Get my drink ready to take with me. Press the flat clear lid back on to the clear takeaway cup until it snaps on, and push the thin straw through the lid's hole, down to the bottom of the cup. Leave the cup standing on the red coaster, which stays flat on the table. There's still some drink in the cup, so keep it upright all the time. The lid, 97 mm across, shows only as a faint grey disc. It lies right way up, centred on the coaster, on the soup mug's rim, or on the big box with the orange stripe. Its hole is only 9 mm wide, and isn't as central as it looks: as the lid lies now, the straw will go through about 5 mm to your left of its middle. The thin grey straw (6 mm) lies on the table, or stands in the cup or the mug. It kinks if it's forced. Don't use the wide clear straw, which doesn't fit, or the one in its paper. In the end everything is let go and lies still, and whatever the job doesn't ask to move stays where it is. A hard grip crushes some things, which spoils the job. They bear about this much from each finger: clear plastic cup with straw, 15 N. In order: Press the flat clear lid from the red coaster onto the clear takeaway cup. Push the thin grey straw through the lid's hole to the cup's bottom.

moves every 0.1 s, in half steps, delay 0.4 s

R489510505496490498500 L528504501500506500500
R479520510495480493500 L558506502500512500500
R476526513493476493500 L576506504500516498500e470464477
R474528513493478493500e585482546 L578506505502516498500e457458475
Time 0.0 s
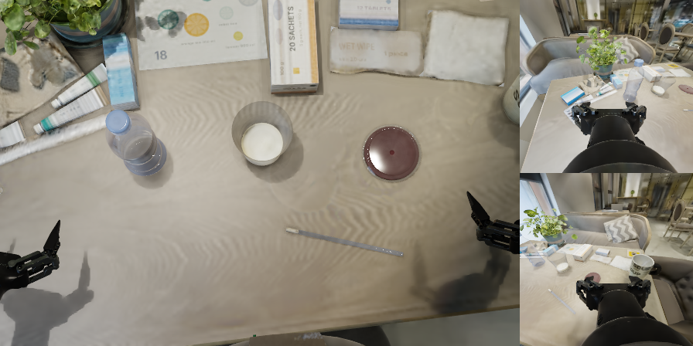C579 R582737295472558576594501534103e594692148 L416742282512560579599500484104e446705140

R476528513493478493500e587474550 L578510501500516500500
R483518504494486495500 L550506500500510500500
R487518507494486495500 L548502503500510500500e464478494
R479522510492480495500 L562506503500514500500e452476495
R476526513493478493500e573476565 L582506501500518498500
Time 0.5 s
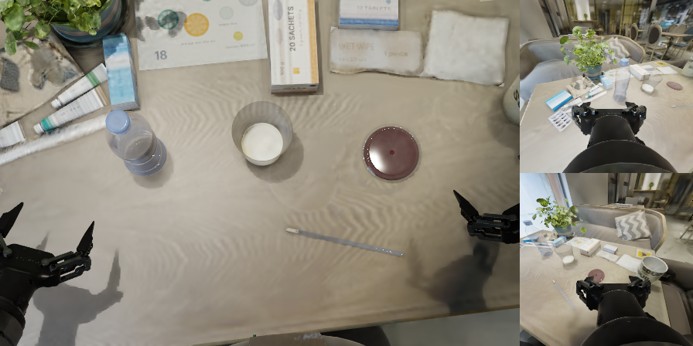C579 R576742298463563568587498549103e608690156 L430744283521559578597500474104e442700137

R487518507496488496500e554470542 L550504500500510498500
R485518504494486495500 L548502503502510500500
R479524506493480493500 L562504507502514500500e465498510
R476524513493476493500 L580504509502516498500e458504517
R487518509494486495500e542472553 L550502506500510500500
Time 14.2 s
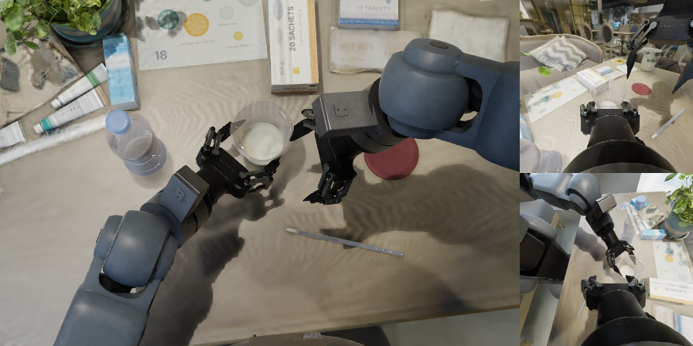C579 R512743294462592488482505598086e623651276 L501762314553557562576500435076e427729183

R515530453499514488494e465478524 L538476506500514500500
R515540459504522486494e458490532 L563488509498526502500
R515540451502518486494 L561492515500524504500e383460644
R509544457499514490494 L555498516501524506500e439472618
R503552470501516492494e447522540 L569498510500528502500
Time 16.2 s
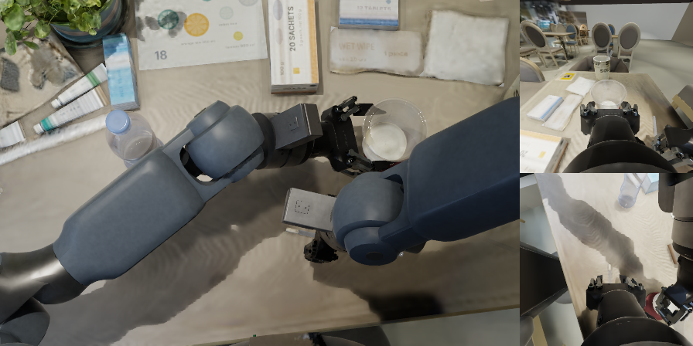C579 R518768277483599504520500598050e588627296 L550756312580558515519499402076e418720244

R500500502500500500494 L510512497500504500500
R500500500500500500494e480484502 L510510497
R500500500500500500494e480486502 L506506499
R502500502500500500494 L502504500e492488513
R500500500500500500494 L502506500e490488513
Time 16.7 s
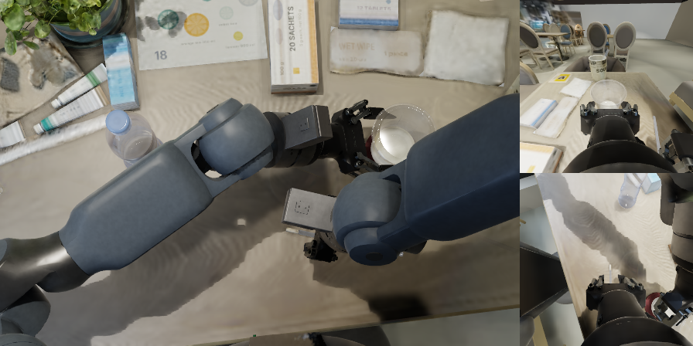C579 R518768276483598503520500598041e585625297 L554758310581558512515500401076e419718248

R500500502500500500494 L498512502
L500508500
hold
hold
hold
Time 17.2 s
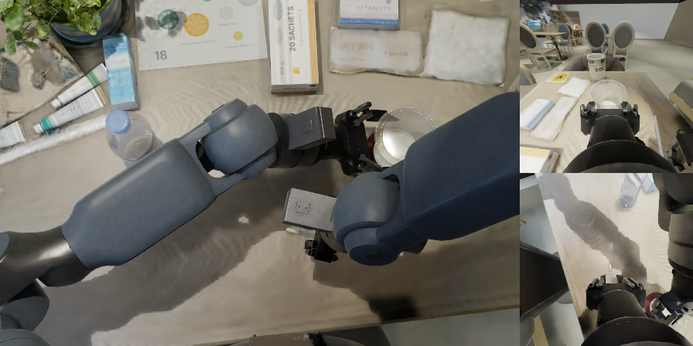C579 R518768276483598503520500598032e583624297 L555760310581558511514500401076e419717250

hold
R498512500500500500495
R498522500500500500495
R500520500
R498516502500500500494
R498516502500500500495
R498514500
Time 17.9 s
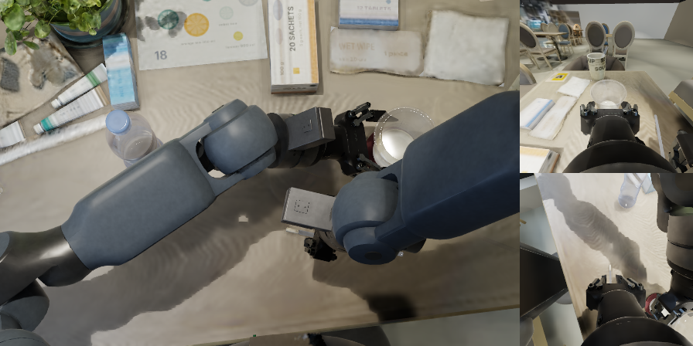C579 R518769277483598503520500598027e582624297 L555761310581558511514500401076e419717250

R500510500
R498510500e506518503
R498512500e508520503
R496510500
R498506502
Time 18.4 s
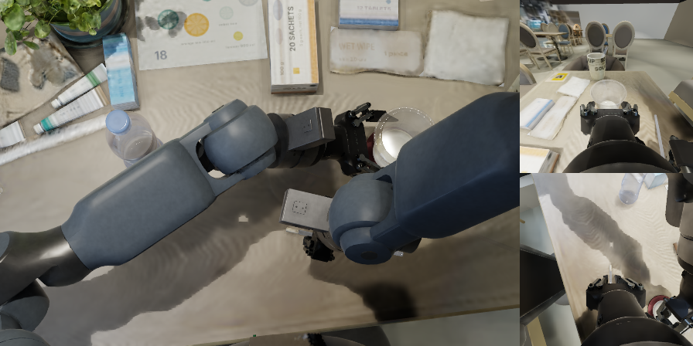C579 R517773277483599503521501598021e580628299 L555761310581558511514500401076e419717250

R498504502
R498504502502500500495
R498504502502500500495
R498504500500500500494
R496502498498500502494
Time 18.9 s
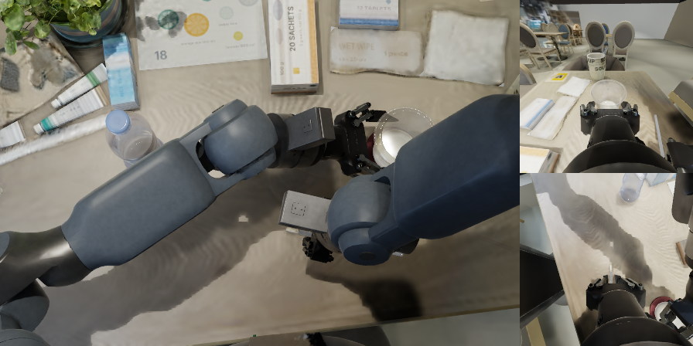C579 R517775276483599503521500598020e581630299 L555761310581558511514500401076e419717250

R496502498498500502495
R498502496500500500495
R500502496500500500495
R500502496498500500495
R501500494498500500495
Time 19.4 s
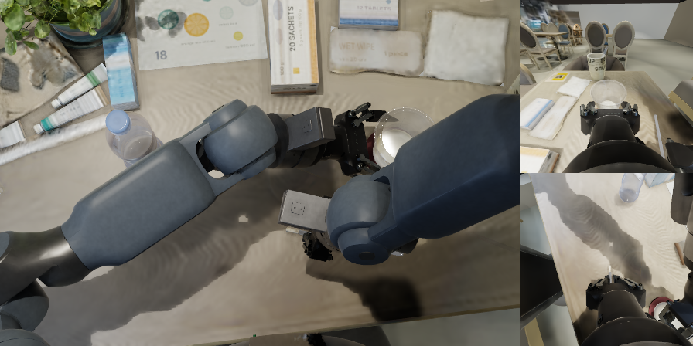C579 R517775277483598504521500598011e581631299 L555761310581558511514500401076e419717250

R500500496500500500495
hold
R500500496500500500507
hold
hold
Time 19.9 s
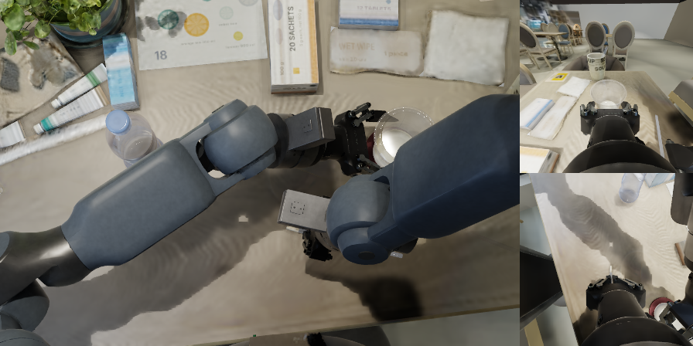C579 R517775277483598504521500598006e581631299 L555761310581558511514500401076e419717250

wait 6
R500476500
R500450500
R495416511501502510500
R494398515502502520500
R498386520503506530500
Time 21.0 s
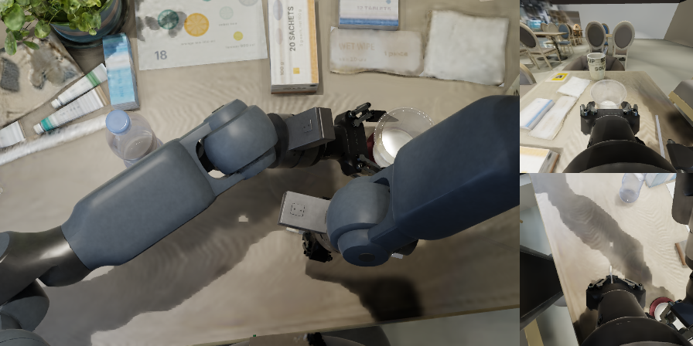C579 R517775276483599503521500598006e582629298 L555761310581558511514500401076e419717250

R500382518502508536500
R500380520504508539500
R500380522504508539500e652494350
R500380522504508539500e645528337
R499382526504510541500
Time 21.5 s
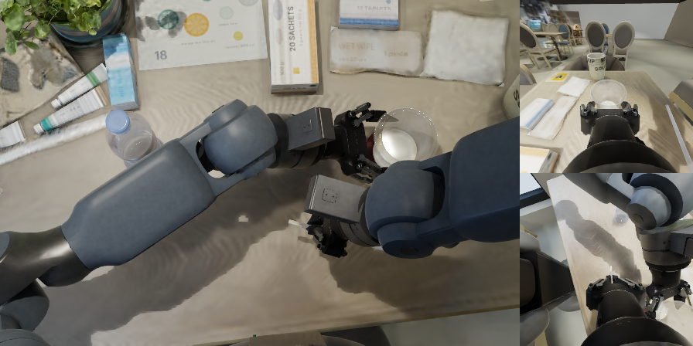C579 R517753277468595503523505597006e601616284 L555761310581558511514500401076e419717250

R505392529505510541500
R513400532510510539500
R518414534512512538500
R516420538514512540500
R529440549513508532500e360232565
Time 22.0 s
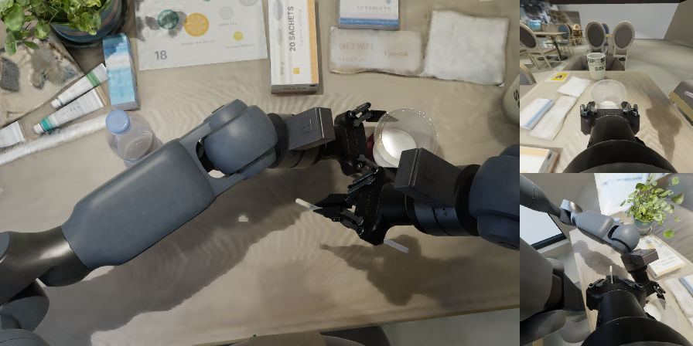C579 R517724281437578506526513596006e633615249 L555761310581558511514500401076e419717250

R534472542508506517500e380308567
R525496527504504504500e427406544
R515506512
R503500506
R503498506
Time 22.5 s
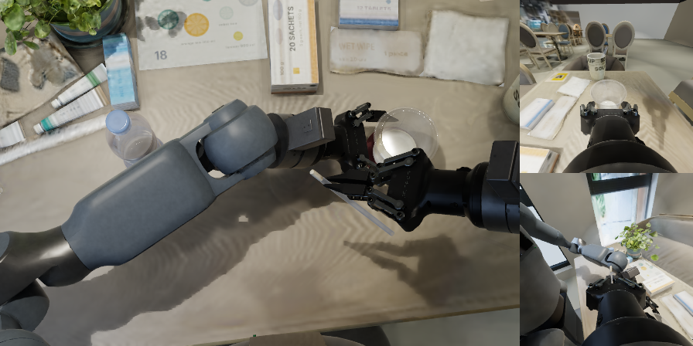C579 R519705287417554515527515595006e634607232 L555761310581558511514500401076e419717250

R503498506
R503498506
R504498504
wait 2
R506492517503498508500
R506494515503498508500
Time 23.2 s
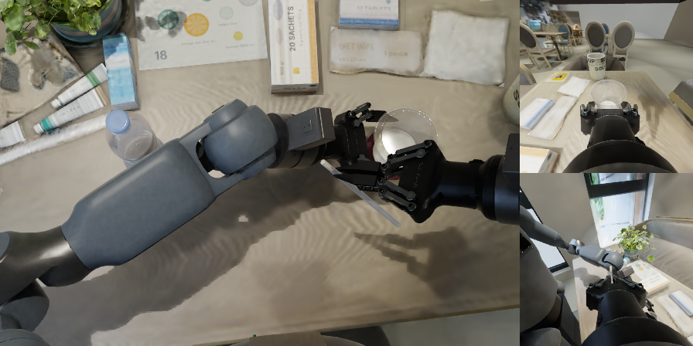C579 R521705289417553516528515595006e627597237 L555761310581558511514500401076e419717250

R507500513
hold
hold
hold
R505494509501498508500
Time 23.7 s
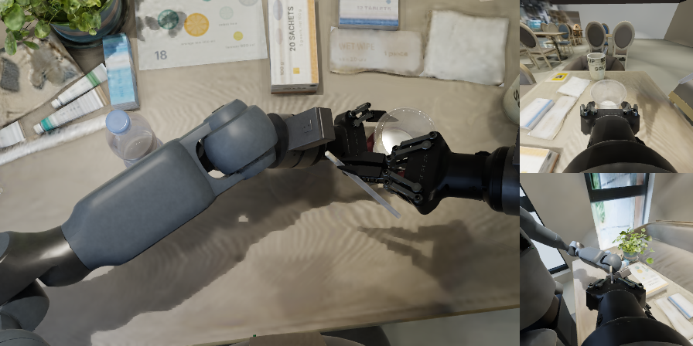C579 R522704291415550517527514595006e628599237 L555761310581558511514500401076e419717250

R505494509501498508500
R505500511
hold
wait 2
R503496508501498506500
R503496506501498506500
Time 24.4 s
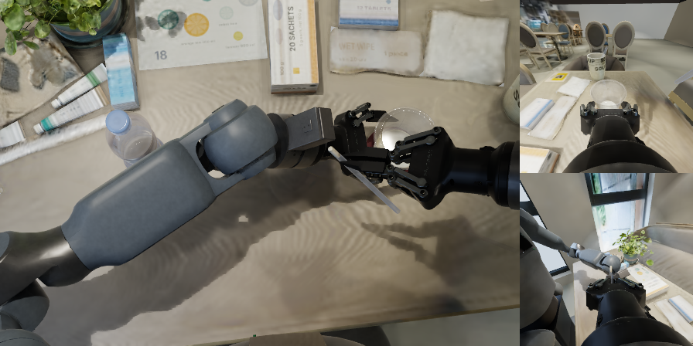C579 R523704292413547516526515595006e630601237 L555761310581558511514500401076e419717250

R505500507
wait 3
R503496506502500504500
R503496506
R504502504
hold
hold
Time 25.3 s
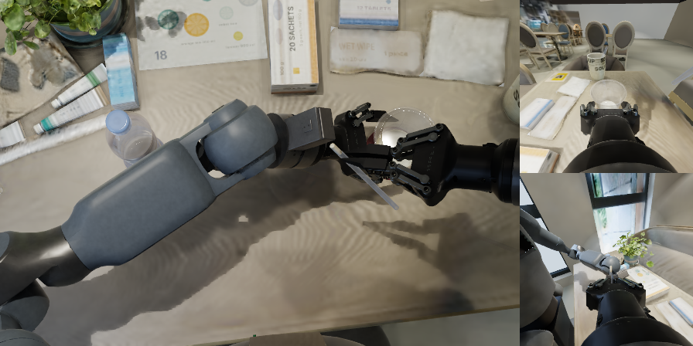C579 R523703294412544516524515596006e631603237 L555761310581558511514500401076e419717250

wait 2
R498498500502500502500e504508498
R494490503503498506500e517524496
R489482507505496513500e529548489
R489474511508494519500e542574485
R490468517511494523500e547596477
R497464524513494528500e548616469
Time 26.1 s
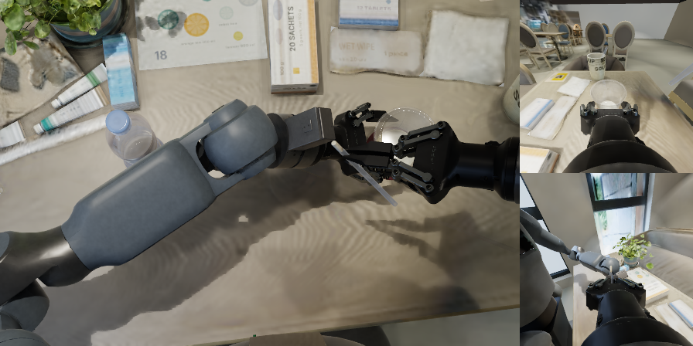C579 R523702294411542516524514596006e633606237 L555761310581558511514500401076e419717250

R507462529515496528500e543632459
R520468536517502528500e534644447
R532474540517506528500e521652438
R544484539515510526500e506658430
R552492540515512524500e489662422
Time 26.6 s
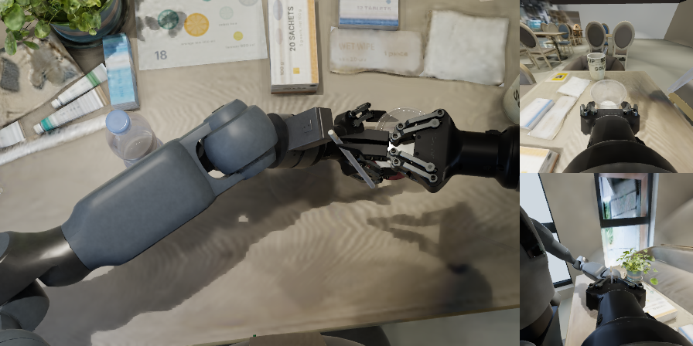C579 R521696296404525513516511598006e642624232 L555761310581558511514500401076e419717250

R568508540514518522500e473654415
R573522534510520519500e459638417
R570528526506522517500e448620422
R566538519502522514500e444602427
R559540513501518512500e443584437
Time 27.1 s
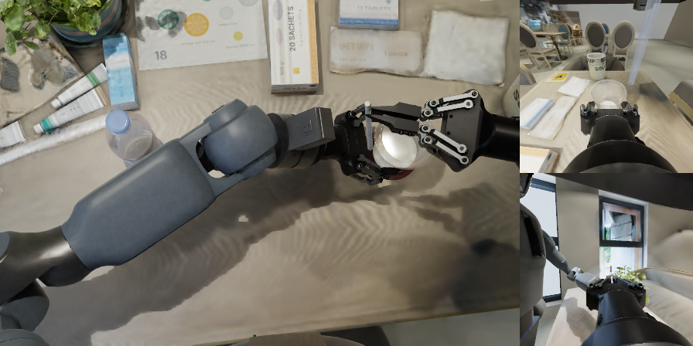C579 R530691305402498520520500598006e645665214 L555761310581558511514500401076e419717250

R549538508499516508500e447566450
R538528506499514506500e458546461
R522516502500508504500e474526477
R510508501e491510493
hold
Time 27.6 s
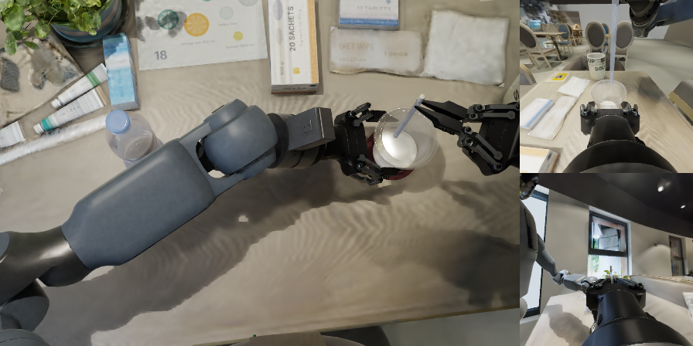C579 R546699309408485535535499594006e633692197 L555761310581558511514500401076e419717250

hold
hold
hold
R500506500502500498509
R502510502
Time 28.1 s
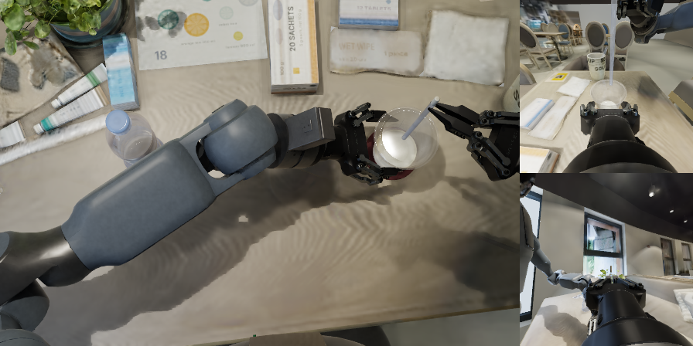C579 R549702310410483539540500592006e628698192 L555761310581558511514500401076e419717250

R502508502
R500510502
R498512502500500498500
R500510502
R500508502
R500508500
R500506500
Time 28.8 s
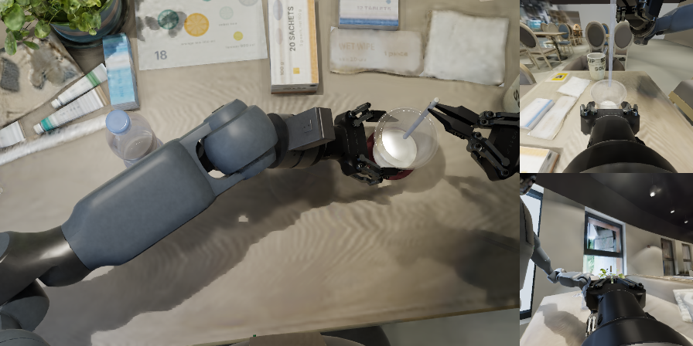C579 R550704310409483539540499592006e627699193 L555761310581558511514500401076e419717250

hold
hold
hold
hold
R498502500
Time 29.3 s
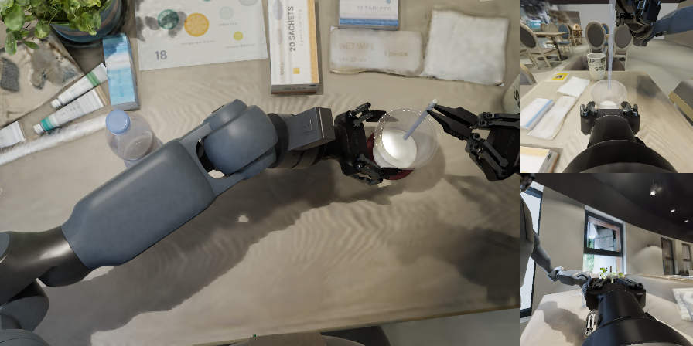C579 R550706310409484539540499592006e627699193 L555761310581558511514500401076e419717250

R498504500
R498506500
R500506500
R500504500
R500504500
R500506500
R500510500
R500510502
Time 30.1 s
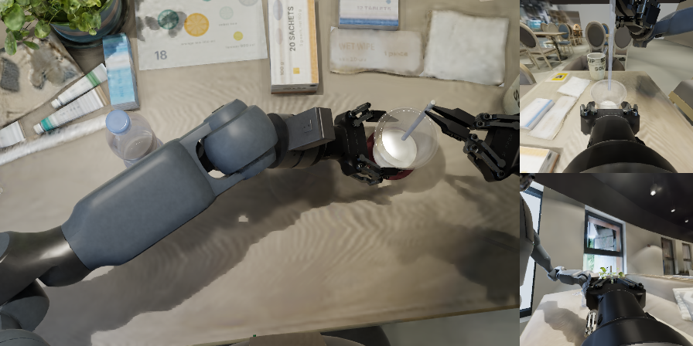C579 R550707310409484539540499592006e627700193 L555761310581558511514500401076e419717250

R500510502
R500506500
hold
hold
hold
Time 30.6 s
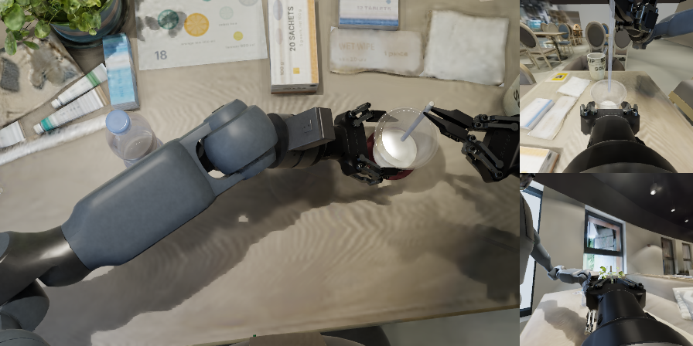C579 R550709310409484539540499592006e626700193 L555761310581558511514500401076e419717250

R500524500
R500548500
R502568502
R502566502
R504546502
R504536502
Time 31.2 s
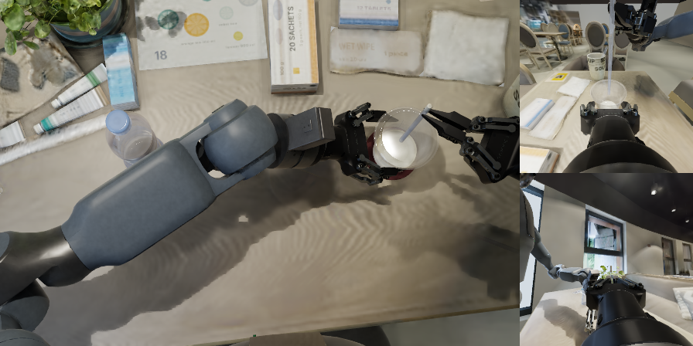C579 R550711310409484539540498592006e626701194 L555761310581558511514500401076e419717250

R502534502
R500534502
R502528502
R502520502e480520502
R502516502e480520500
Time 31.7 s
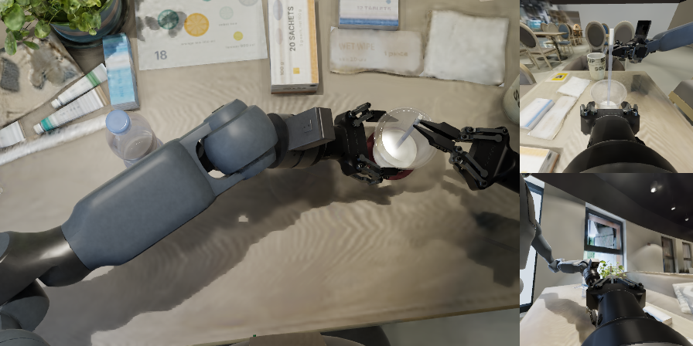C579 R550725310409484539540499592006e622707196 L555761310581558511514500401076e419717250

R502512504
R502512504
R502512502
R500512500
R500512500
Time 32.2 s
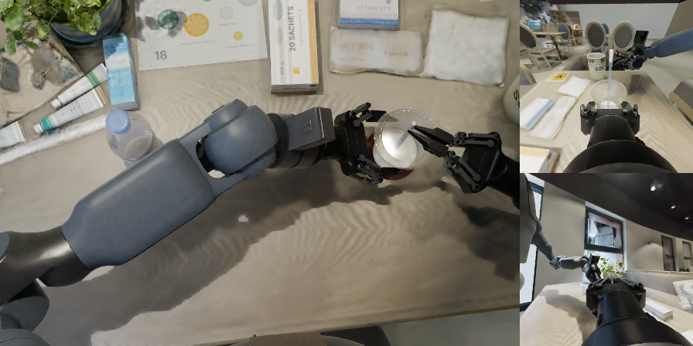C579 R549731310409484539540499592006e618711196 L555761310581558511514500401076e419717250

R500506500
hold
Re492508499
Re492508499
hold
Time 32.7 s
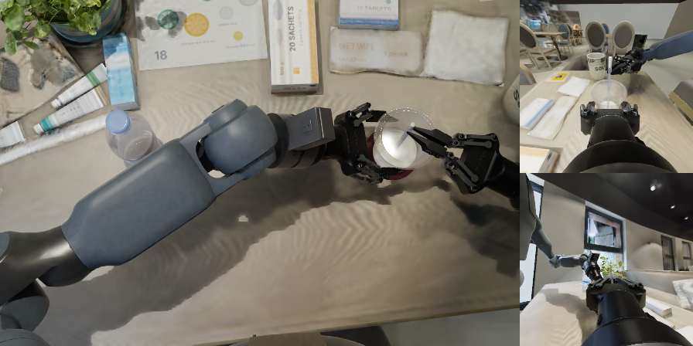C579 R550734310409484539540499592006e617712197 L555761310581558511514500401076e419717250

hold
hold
R502502502500500498519 L500500500500502500518
R500502500500500498519 L500500500500502500518
R517500494500500500522 L478490500500500500520
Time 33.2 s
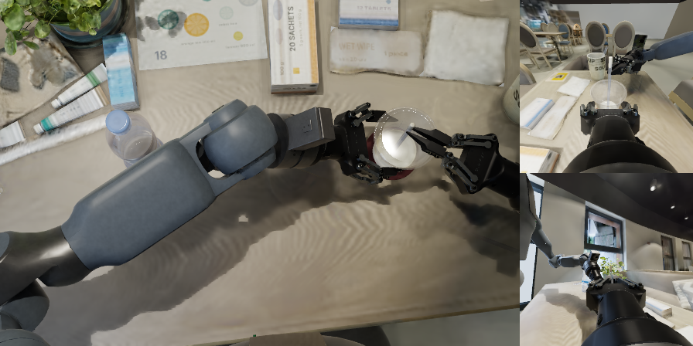C579 R549734310409484539540499592006e616713197 L555761310581558511514500401076e418717250

R532502487500500500511 L458482495500500500511
R542500485500500500515 L450466494500496500509
R538496484500500500511 L459462491500494500505e455478487
R532494487500500500508 L469464490500494498500e459478491
R525494489 L472472495
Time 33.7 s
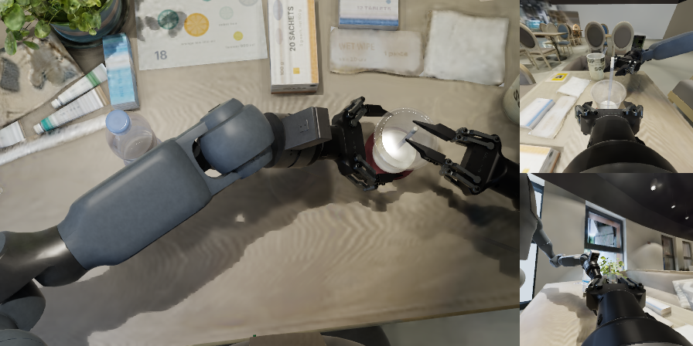C579 R551734309409484539540499592028e617712197 L552760310581557511513500401096e417716250

R517496492e518480498 L483482494500498500500
R513498493500500498505e520480498 L486482498
R509500493500500498505 L488482497500496500500
R509496495 L486486498e477480504
R508494497 L491488495e477476507
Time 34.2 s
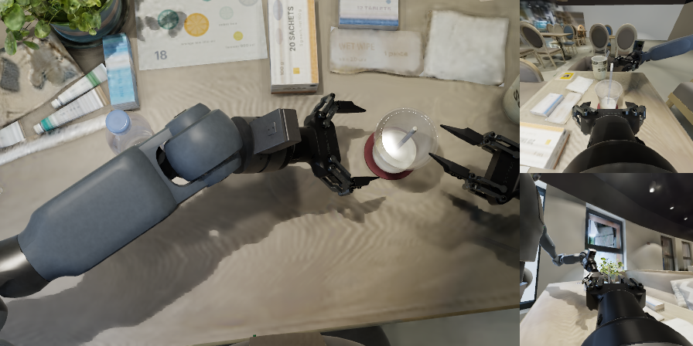C579 R560733306409484539540499592041e619709195 L543753309581557514518499402103e407712246

R506494497 L490490499502498500500
R507496495 L492490497
R507496495e514486502 L492492495e483482506
R504496496e514484502 L492490499500498500500e483476510
L494494499
